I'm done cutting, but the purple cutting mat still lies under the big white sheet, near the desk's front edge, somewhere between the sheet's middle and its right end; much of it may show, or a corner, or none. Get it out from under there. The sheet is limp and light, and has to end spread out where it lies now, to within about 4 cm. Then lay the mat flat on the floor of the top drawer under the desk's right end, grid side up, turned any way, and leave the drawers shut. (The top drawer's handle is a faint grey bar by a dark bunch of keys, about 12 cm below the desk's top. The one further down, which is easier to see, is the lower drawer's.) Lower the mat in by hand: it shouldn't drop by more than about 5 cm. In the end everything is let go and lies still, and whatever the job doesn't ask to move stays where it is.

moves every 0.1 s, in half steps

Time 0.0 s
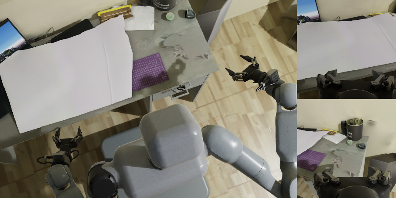C577 R588886380445558560575503566090e630852243 L407925313497560580600495507090e453879178

R488510497495504503500 L513504504498500491500
R477520493490506505500 L527506506498500485500
R444540484481512513500e502474494 L559512513498502466491e468500503
R425558480473520519500e505472497 L584520518494502450491e432480497
R408580467465520521500 L594528519491502445485
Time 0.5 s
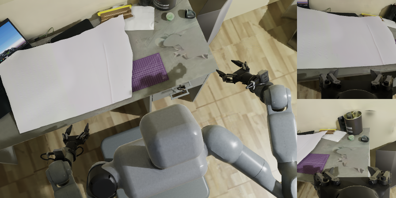C577 R578896378447561558582522553090e631849244 L421927317516560579594466507080e444878178

R403578467464522523500 L603530520490504441490
R398580466462520524500e527464537 L603532518488504440486e399474516
R396582463462520524500e533474551 L601532517490504443490e417492526
R396580463462520522500 L601530519490504441486
R394576463464520523500 L600530521490502441490
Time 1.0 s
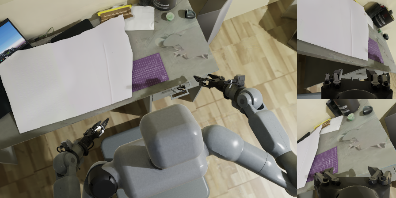C577 R555916372446567550583552520090e637845255 L449933323549547573562422509060e425877184

R393568467468526524500e536492590 L600530523490502441486e466540544
R394566465468534524500e535498602 L602530522490504441490e469542547
R391572451467536521500 L587530517492502450488
R388564455471540521500 L575524516494502457493
R384560454471540521500 L553516511494502469494e480522532
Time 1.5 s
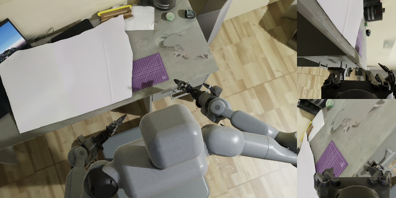C577 R532934366453570553568567471090e642853278 L472938328567524570520403514043e422888194

R384558454471540521500 L531512507497500482500e467504526
R398550466476536518500e435684531 L514508502498500491500
R399542475478538519500e372748389 L507506498
R410518486486528521500e367698363 Le456480514
R443506496491524518500 Le444472519
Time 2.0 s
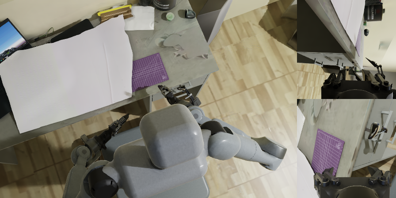C577 R513944359460574553549567444090e625889277 L474939329568520570514402515041e415887198

R476506497493512508500 L501502496
R490502497e477518479
Re489506488
hold
hold
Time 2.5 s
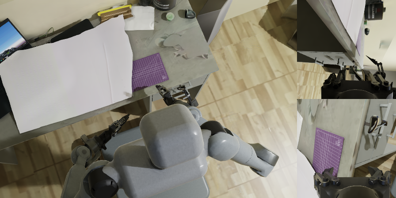C577 R511945359459574553545567441090e619895271 L475940328569520570514402515041e412885198

hold
hold
hold
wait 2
R494504507
R490508514
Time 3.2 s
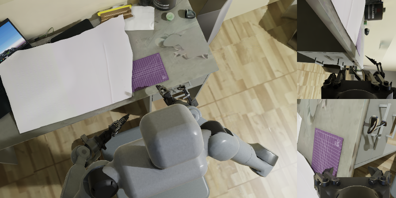C577 R511945359460575553545566441090e619895271 L474940328569520570514402515041e411885199

R474514532e440550484
R462520545e413568483
R460520553
R460520553
R475518530e436534483
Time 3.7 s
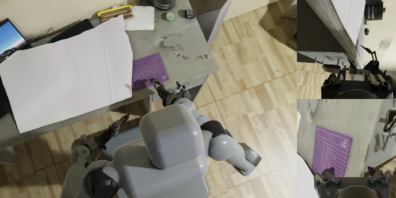C577 R504951369460575553546566441090e603908271 L474940328569520570514402515041e411885199

R488514511e444520456
R496514499
R498514499
R500506500e478504477
R502504499e479504479
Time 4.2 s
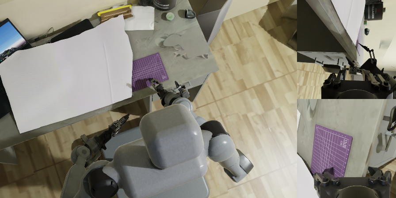C577 R502953370459574553545567442090e595910265 L474940328569520570514402515041e411885199

R501504498
R501504498
R501504498
R502504499
R502504499
R501504498
R501504498
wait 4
R508502481
R515502465
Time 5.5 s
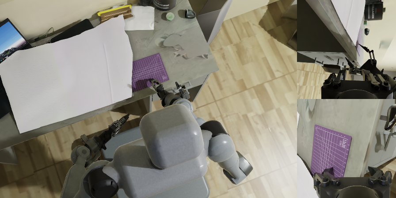C577 R503954369459574554545567441091e595909261 L474940328569520570514402515041e411885199

R517504451e507470440
R517504449e505468435
R515504448
R517504449
R517504449
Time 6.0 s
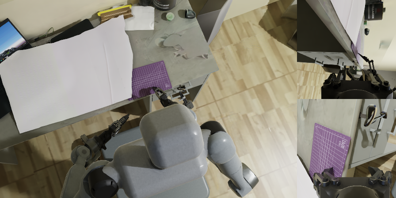C577 R507954359459574554544568441092e598902250 L474940328569520570514402515041e411885199

R516504446
R509492463500498500500e506466458
R501480482503498503500e499476468
R495476494518500516485
R492472500534500527485
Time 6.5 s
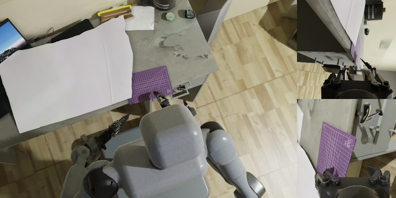C577 R508950353453564561539577449083e602891239 L474940328569520570514402515041e411885199

R500492485533500524479
R501496484533500524486
R498492491533500524480e494470469
R499494496531498524486e483492478
R497490503532500526480
